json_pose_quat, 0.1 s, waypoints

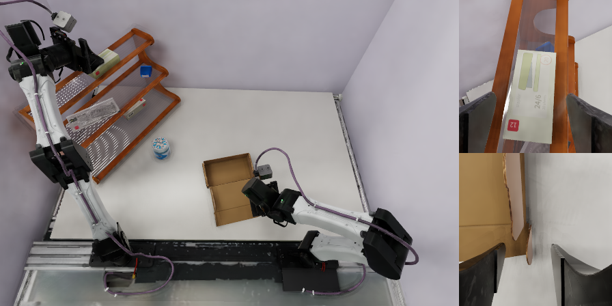R 169 -160 45, 57 5 -82, 22 -97 10, 50. L 540 414 355, 84 -46 -29, -47 -88 1, 73. Camera -184 1 969, 52 -4 -85, 0 -100 5
{"right": {"position": [0.169, -0.160, 0.045], "rotation": [0.013, 0.947, 0.119, 0.298], "gripper": 0.050}, "left": {"position": [0.540, 0.414, 0.355], "rotation": [0.151, 0.778, -0.193, 0.578], "gripper": 0.073}}

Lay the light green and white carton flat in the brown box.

{"right": {"position": [0.170, -0.161, 0.045], "rotation": [-0.020, 0.947, 0.121, 0.295]}, "left": {"position": [0.552, 0.412, 0.339], "rotation": [0.159, 0.776, -0.203, 0.575], "gripper": 0.074}}
